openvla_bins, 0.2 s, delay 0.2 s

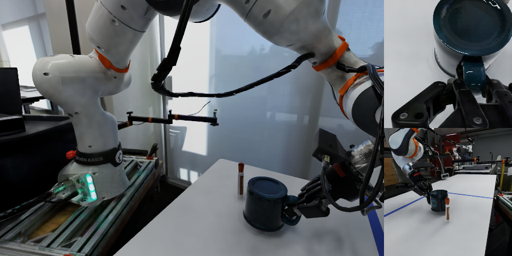R 237 191 478, -53 64 55, 53 -25 81, 24. Camera 399, 0 -96 -30

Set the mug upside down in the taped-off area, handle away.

128 133 130 128 128 128 0
